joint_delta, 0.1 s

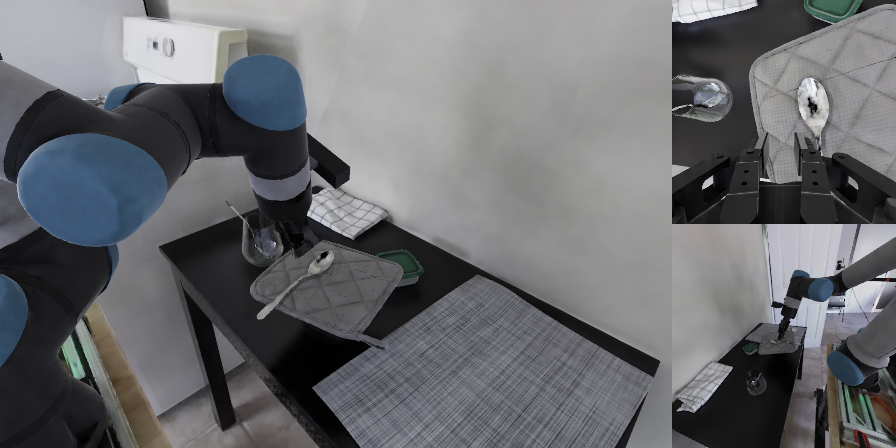R joints -219 -109 139 -121 -66 -40, 384 -11 184, 26 30 -92, 7 -95 -29, 24. Camera 114 -427 527, 56 64 -53, 76 -65 1

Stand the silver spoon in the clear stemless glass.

R428410591416518385501
